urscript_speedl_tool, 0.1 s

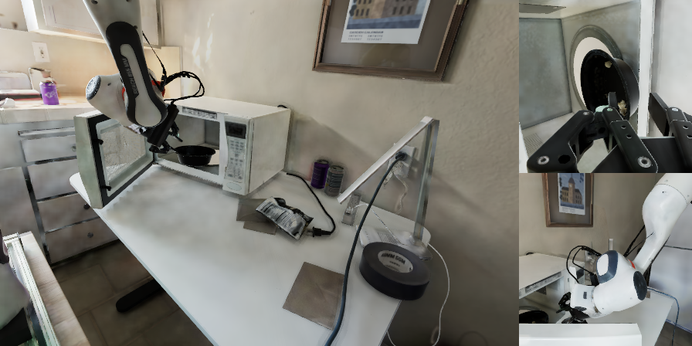R -290 281 929, 40 60 69, -33 80 -51, 39. Camera 461, 3 37 93, 100 -8 0

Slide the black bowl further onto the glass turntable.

speedl(in_tool([-0.017, -0.003, 0.021, 0.01, -0.07, -0.06]), a=5)
rq_move(140)
